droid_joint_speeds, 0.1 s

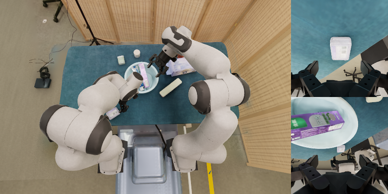R joints -13 23 20 -108 34 99 5, 496 -50 202, -47 60 -65, -82 -57 7, 85. L joints 18 0 -41 -152 23 119 -28, 288 205 95, -31 51 -80, -84 -54 -1, 85. Camera 17 3 1126, 31 0 -95, -3 -100 -1

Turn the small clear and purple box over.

[-0.18, 0.05, -0.05, -0.12, 0.45, -0.21, 0.40, 0.00, -0.01, 0.04, 0.00, 0.01, 0.04, 0.02, -0.05, 0.00]
